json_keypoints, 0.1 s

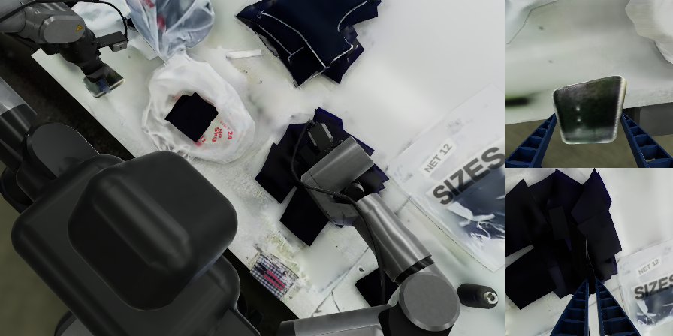R 439 -135 190, 37 2 -93, 89 -29 34, 9. L 191 521 121, -1 0 -100, -15 -99 0, 80. Camera 110 -144 1150, 18 17 -97, 69 -72 0
{"right": {"points": [395.0, -136.7, 302.0, 426.1, -130.4, 185.4, 451.6, -138.8, 195.3]}, "left": {"points": [192.1, 521.1, 241.4, 183.8, 472.1, 121.3, 198.4, 570.8, 121.5]}}

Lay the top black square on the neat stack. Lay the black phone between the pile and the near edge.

{"right": {"points": [399.4, -171.5, 307.5, 431.6, -167.3, 191.5, 449.4, -173.7, 198.0]}, "left": {"points": [195.8, 487.5, 253.5, 189.4, 459.2, 133.5, 202.4, 516.3, 133.6]}}
